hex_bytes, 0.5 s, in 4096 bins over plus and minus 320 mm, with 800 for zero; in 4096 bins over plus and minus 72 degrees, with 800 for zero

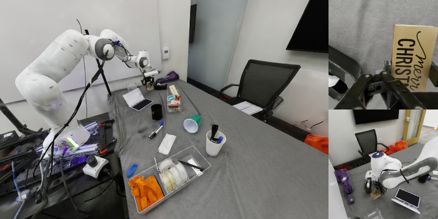R -194 478 1123, 1 100 2, -84 1 -54, 52. Camera 553, -4 57 82, 100 6 0

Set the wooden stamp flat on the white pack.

9D596D7057FE801B76D9F
